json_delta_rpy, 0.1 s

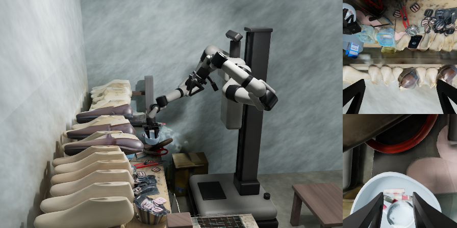R 458 -15 32, -5 25 -97, 98 19 0, 36. L 276 247 407, 57 -3 -82, 2 100 -2, 89. Camera 512 1806 859, -9 -94 -34, -100 9 0

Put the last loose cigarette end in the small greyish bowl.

{"right": {"position": {"x": 0.1, "y": -0.6, "z": 10.2}, "grip": 0.39}}
